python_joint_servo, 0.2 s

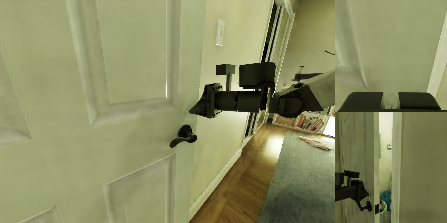R joints 7 119 83 29 6 2, 613 65 173, 99 3 -11, 3 -100 -2, 0. Camera 396 446 315, 62 -72 -31, -75 -66 0
arm.servo_j([0.130, 2.069, 1.447, 0.508, 0.099, 0.028])
arm.gripper.move(0.000)

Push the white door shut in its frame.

arm.servo_j([0.097, 2.229, 1.631, 0.477, 0.050, 0.004])
